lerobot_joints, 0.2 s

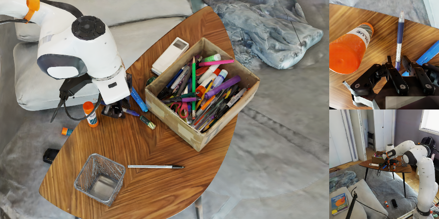R joints 23 17 -23 -111 4 135 25, 646 0 17, 14 -7 -99, 43 90 -1, 27. Camera 726 -559 1106, 3 45 -89, 100 -6 0
{"j1.pos": 22.6, "j2.pos": 17.2, "j3.pos": -23.0, "j4.pos": -111.2, "j5.pos": 4.2, "j6.pos": 135.0, "j7.pos": 25.1, "grip.pos": 32}

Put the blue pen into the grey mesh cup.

{"j1.pos": 22.0, "j2.pos": 19.1, "j3.pos": -22.5, "j4.pos": -110.6, "j5.pos": 5.5, "j6.pos": 137.1, "j7.pos": 23.7, "grip.pos": 31}
